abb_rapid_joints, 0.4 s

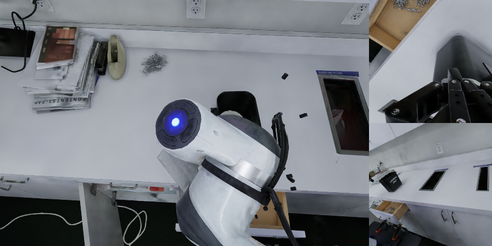R joints 53 0 -10 -120 -25 113 105, 434 298 201, 19 -32 -93, 78 62 -6, 0. Camera 227 397 792, 45 0 -89, 1 -100 0
MoveAbsJ [53.4,-0.1,-9.5,-120.4,-24.6,113.5,105.0], vmax, fine, tool0;
g_MoveTo 0.0;

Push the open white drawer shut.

MoveAbsJ [55.7,-11.4,-7.3,-136.3,-25.9,124.1,95.0], vmax, fine, tool0;
